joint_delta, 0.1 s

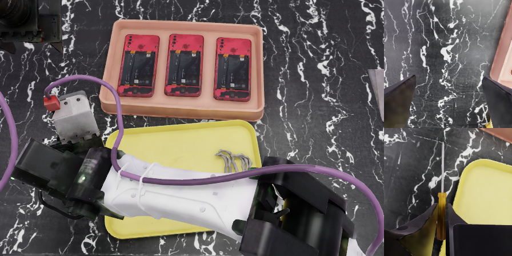R joints 72 130 103 -31 35 41, 243 179 57, 69 24 -69, 34 -94 1, 10. L joints -2 114 103 -55 -2 -5, 450 297 134, 42 3 -91, 6 -100 0, 90. Camera -6 -7 710, 44 0 -90, 1 -100 0

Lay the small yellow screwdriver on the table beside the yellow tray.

R507516509538520485490 L500510506491498498501
